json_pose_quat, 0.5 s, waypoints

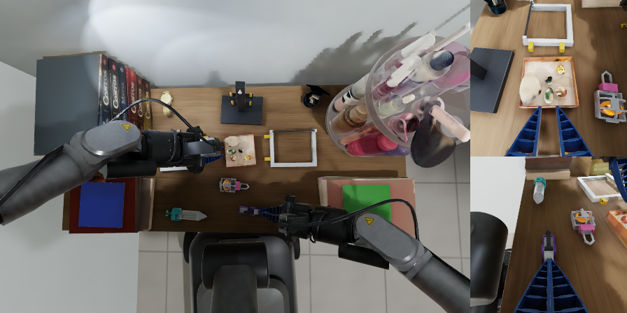R 200 -83 25, 9 84 -53, 99 -11 0, 0. L 386 36 46, 2 -70 -71, -100 -3 -1, 20. Camera 319 -39 700, 7 4 -100, -5 -100 -5
{"right": {"position": [0.200, -0.083, 0.025], "rotation": [0.324, -0.650, -0.584, -0.363], "gripper": 0.000}, "left": {"position": [0.386, 0.036, 0.046], "rotation": [0.264, 0.661, -0.646, 0.275], "gripper": 0.020}}

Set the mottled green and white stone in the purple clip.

{"left": {"position": [0.386, 0.012, 0.024], "rotation": [0.264, 0.658, -0.650, 0.273]}}
